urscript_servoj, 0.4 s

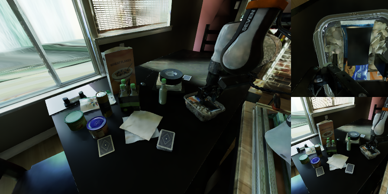R joints -19 8 -3 -171 2 180 14, 282 -117 84, 0 0 -100, 60 80 0, 66. Camera 249 431 463, 51 -63 -59, -80 -60 -4
servoj([-0.3299, 0.1351, -0.0514, -2.9869, 0.0348, 3.1335, 0.2474])
rq_move(65)

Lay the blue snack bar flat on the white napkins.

servoj([-0.3529, 0.1552, -0.0336, -2.9658, 0.0300, 3.1292, 0.2217])
rq_move(66)
